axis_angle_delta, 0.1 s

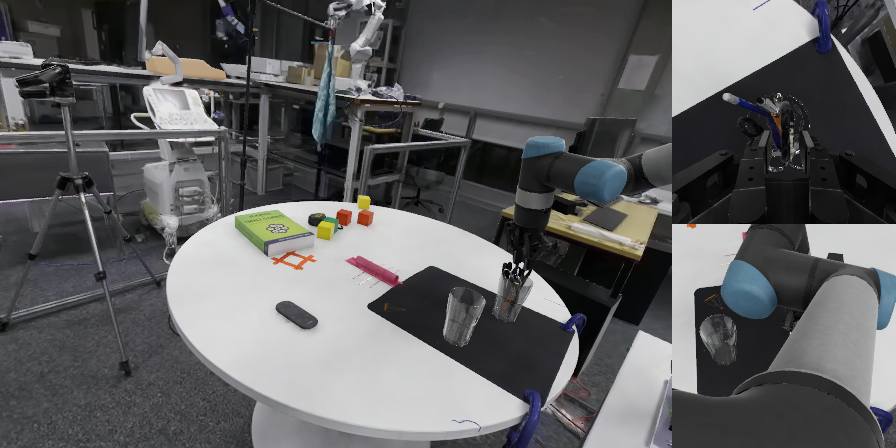R 417 -56 180, -7 -19 -98, -92 38 0, 26. Camera 167 854 548, 66 -65 -38, -66 -74 11

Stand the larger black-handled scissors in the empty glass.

position: -0.1 -0.2 -0.5; rotation: -0.08 -0.04 -1.00 0.1; gripper: 2.6
